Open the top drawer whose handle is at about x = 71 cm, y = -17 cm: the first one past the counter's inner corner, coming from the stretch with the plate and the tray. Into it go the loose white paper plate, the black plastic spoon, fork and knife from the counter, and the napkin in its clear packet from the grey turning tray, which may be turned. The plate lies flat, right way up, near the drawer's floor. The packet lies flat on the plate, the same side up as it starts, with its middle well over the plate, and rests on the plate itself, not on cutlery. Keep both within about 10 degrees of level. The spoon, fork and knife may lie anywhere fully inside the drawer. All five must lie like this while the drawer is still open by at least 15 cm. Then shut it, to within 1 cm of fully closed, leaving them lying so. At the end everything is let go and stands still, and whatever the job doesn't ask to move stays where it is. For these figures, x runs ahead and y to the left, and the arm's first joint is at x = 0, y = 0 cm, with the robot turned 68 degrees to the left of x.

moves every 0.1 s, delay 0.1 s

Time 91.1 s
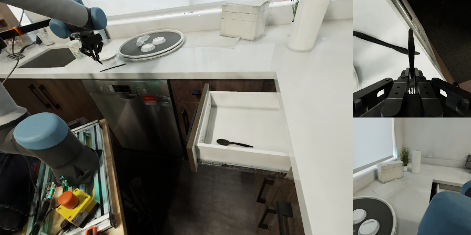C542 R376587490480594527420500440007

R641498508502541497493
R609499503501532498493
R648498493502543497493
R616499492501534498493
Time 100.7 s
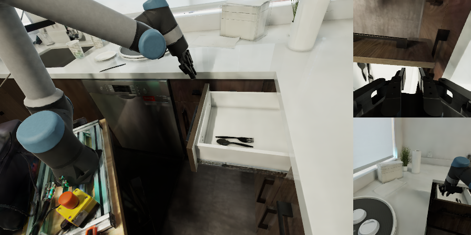C542 R505595417534594496517498598023

hold
R502501499
R502501499
R502501499
R501502499
R501502499
R501502499
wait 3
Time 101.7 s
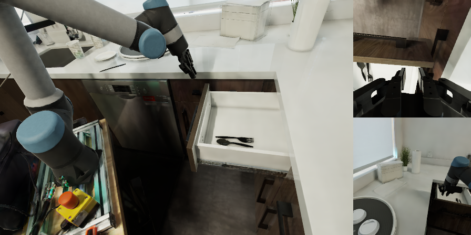C542 R505595417534594496517498598023

R496501506500499500500
R486501524501497502500
R469501550502493504500
R447502581504489506500
R421502609505486509500
R431502592504488508500
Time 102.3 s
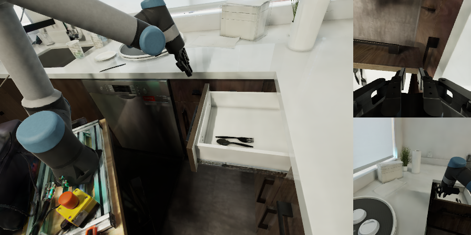C542 R499596427532595499513497599023

R408502605504486510500
R428501577503489507500
R401502591503486509500
R421501569502489507500
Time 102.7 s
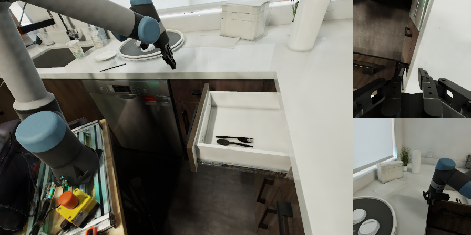C542 R481596451525597506502493600023

R390501582501486510500
R412501562501489508500
R380501572500487510500
R405501553500490508500
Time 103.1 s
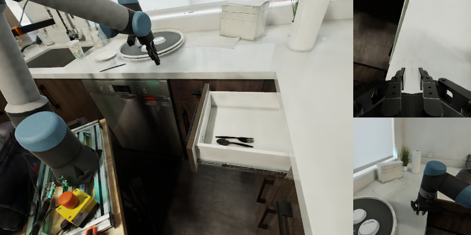C542 R459597469518598509492492599023

R376501558499487509500
R403500542499490507500
R379500544498488508500
R364500540497487509500
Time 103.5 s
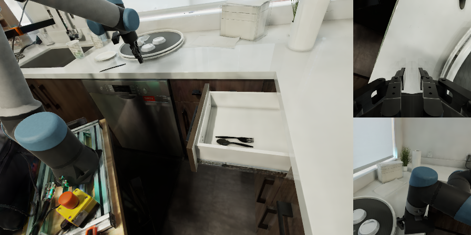C542 R434597483510599511484491598023

R388499531497490508500
R384499525496490508500
R395499517496491507500
R412499511497492505500
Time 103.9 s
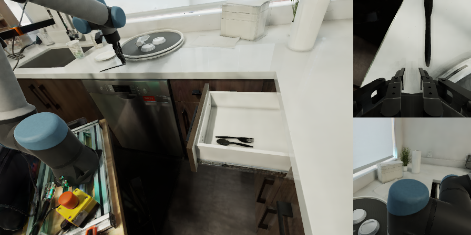C542 R406597491502600509475492597023

R437499507498494503500
R460499503499496502500
R478499502
R488499501
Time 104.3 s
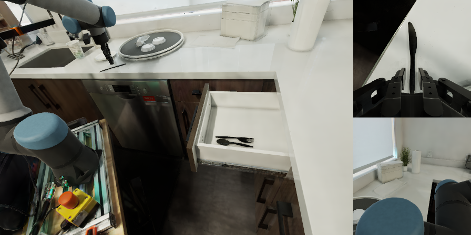C542 R390597494499600507470493595023

R493499500
R495499500
R497500500
R498500500
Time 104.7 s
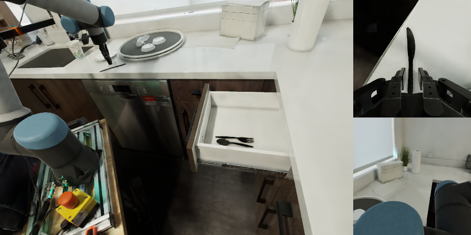C542 R388597494498600507470493595023

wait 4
R501503500
R501505500
R501507500
R501509499
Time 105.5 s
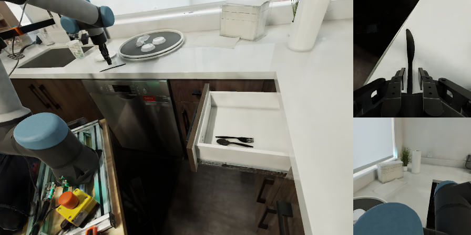C542 R387597494498600507470493595023

R501510499
R501510499
R501509499
R501508499
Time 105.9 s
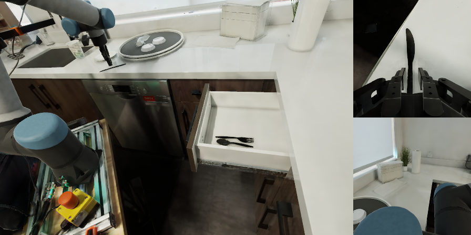C542 R387599494498600507470493595023

R501507499
R501507499
R501507499
R501506499
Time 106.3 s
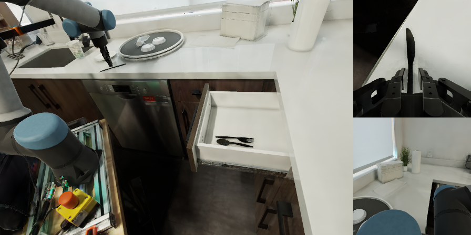C542 R387601494498600507470493595023

R501506498
R501505498
R501505499
R501505499
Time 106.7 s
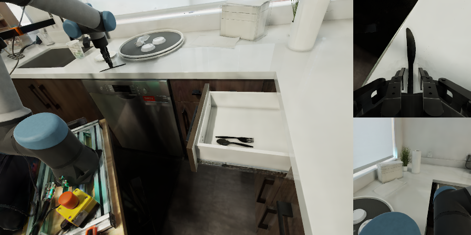C542 R387602494498600507470493595023

R501506499
R501506499
R501506499
R501506499
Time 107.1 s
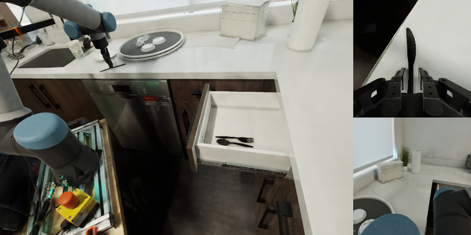C542 R387603494498600507470493595023

R501505499
R501504499
R501503499
R501502499
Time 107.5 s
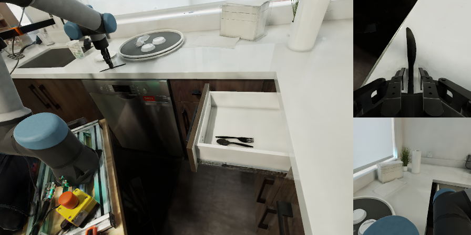C542 R387604494498600507470493595023

R501502499
hold
hold
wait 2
R501500500500500500477
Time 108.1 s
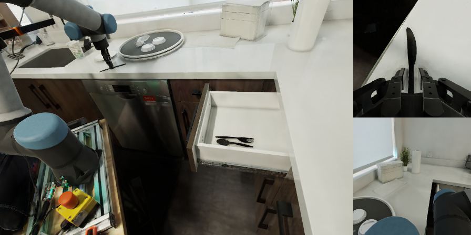C542 R387604494498600507470493595023

R501500500500500500477
R501500500500500500477
hold
R501499499500500500485
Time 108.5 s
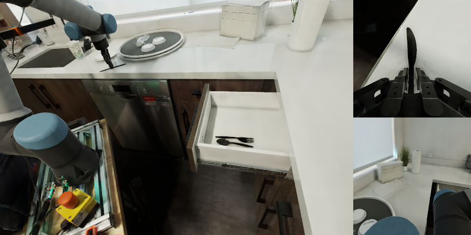C542 R387604494498600507470493595012

R501499499499500500491
R501499499499500500491
R501499499499500500491
hold
